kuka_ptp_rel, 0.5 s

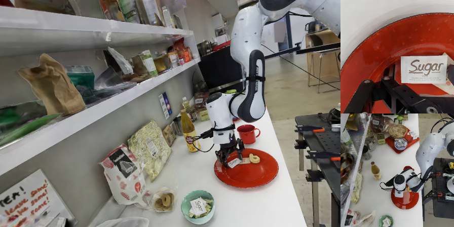R joints -17 36 22 -129 -40 156 -95, 491 77 9, -3 -3 -100, -72 -69 4, 75. Camera 346 746 537, 48 -83 -29, -87 -40 -31

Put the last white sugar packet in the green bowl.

PTP_REL {A1 -0.09, A2 -0.03, A3 0.16, A4 0.09, A5 0.50, A6 -0.40, A7 -0.50}
GRIP(59.3)
